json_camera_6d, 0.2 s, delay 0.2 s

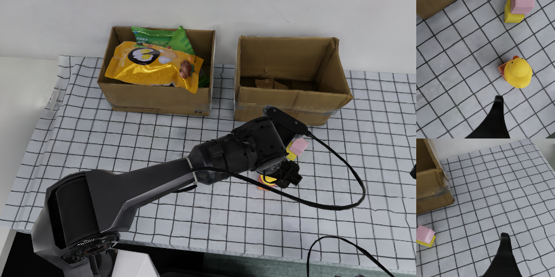R 421 56 520, 29 -30 91, 92 35 -18, 55. L 132 57 628, 25 23 94, 77 54 -33, 65. Camera 787, 1 -43 -90
{"right": {"position": [0.421, 0.056, 0.520], "rotation": [0.264, -0.886, -0.382, 0.918, 0.352, -0.181], "gripper": 0.055}, "left": {"position": [0.132, 0.057, 0.628], "rotation": [0.587, -0.809, 0.040, 0.770, 0.543, -0.335], "gripper": 0.065}}

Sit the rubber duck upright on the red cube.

{"done": true}
